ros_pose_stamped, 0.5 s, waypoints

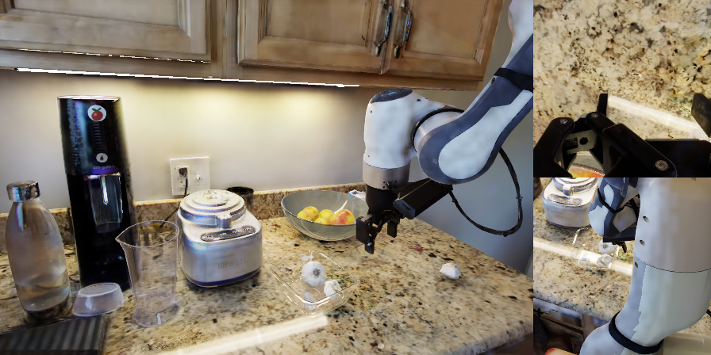R 508 168 126, 9 -24 -97, -17 95 -26, 77. Camera 65 670 465, 87 -40 -30, -40 -91 5
pose: {position: {x: 0.5076, y: 0.1676, z: 0.1256}, orientation: {x: -0.091, y: 0.987, z: -0.127, w: 0.035}}
gripper: {position: 0.0773}

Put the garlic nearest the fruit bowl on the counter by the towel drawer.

pose: {position: {x: 0.5499, y: 0.3368, z: 0.1174}, orientation: {x: -0.402, y: 0.893, z: -0.199, w: 0.042}}
gripper: {position: 0.0777}
